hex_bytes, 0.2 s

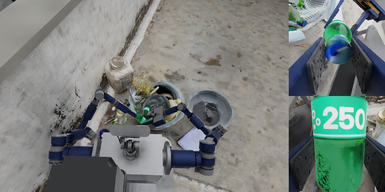R 27 1193 517, -82 56 -13, 6 30 95, 49. L -55 1129 543, 75 61 -25, 35 -69 -64, 29. Camera 1554, 2 85 53, 100 -2 0

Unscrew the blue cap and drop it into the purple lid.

8008008007F77FF809EAB8027FE7F87F98002C4BB1
